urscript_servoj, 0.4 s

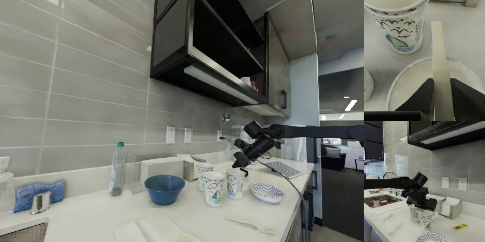R joints -10 108 106 -45 -11 -11, 509 -50 140, 71 8 -70, 12 -99 0, 9. Camera 225 553 294, 75 -66 8, -66 -75 6
servoj([-0.1666, 1.8824, 1.8575, -0.7796, -0.1999, -0.2005])
rq_move(229)

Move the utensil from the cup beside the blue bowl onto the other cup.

servoj([-0.1579, 1.9130, 1.8469, -0.7384, -0.1905, -0.1892])
rq_move(255)
